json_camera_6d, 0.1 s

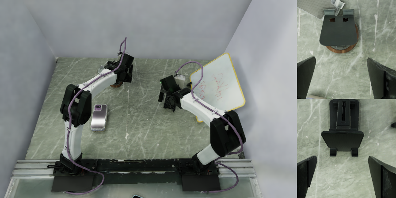R 129 6 995, 13 -13 98, 97 24 -10, 86. L -178 -129 1056, -23 -24 94, 96 9 26, 86. Camera 954, 4 -52 -85
{"right": {"position": [0.129, 0.006, 0.995], "rotation": [0.223, -0.963, -0.153, 0.966, 0.239, -0.096], "gripper": 0.086}, "left": {"position": [-0.178, -0.129, 1.056], "rotation": [0.143, -0.966, -0.215, 0.963, 0.086, 0.256], "gripper": 0.086}}

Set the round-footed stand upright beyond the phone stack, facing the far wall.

{"right": {"position": [0.129, 0.006, 0.995], "rotation": [0.223, -0.963, -0.152, 0.966, 0.239, -0.094], "gripper": 0.087}, "left": {"position": [-0.182, -0.131, 1.053], "rotation": [0.123, -0.966, -0.228, 0.956, 0.053, 0.290], "gripper": 0.087}}
